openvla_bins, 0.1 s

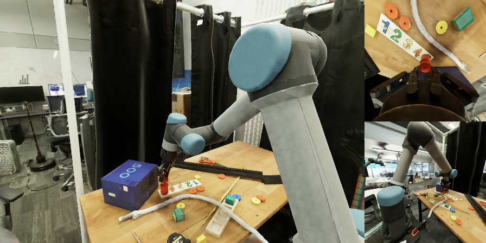R -84 252 817, -22 91 35, -42 23 -88, 33. Camera 541, -2 -97 -25

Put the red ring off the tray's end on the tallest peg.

128 128 127 128 128 128 69
